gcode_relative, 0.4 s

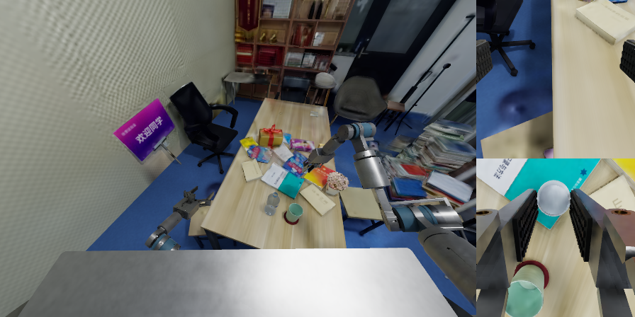R 601 -401 266, 27 0 -96, -1 -100 0, 25. L 509 176 210, 83 -32 -46, -36 -93 0, 92. Base. Camera 51 0 947, 69 -1 -72, -1 -100 0

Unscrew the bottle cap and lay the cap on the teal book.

T1 G91 G1 X0.0 Y0.0 Z0.0 A0.0 B0.0 C0.0 S0.0
T2 G91 G1 X0.0 Y0.0 Z0.0 A0.0 B0.0 C0.0 S93.4
M100 (base) 4.0 0.2 0.0
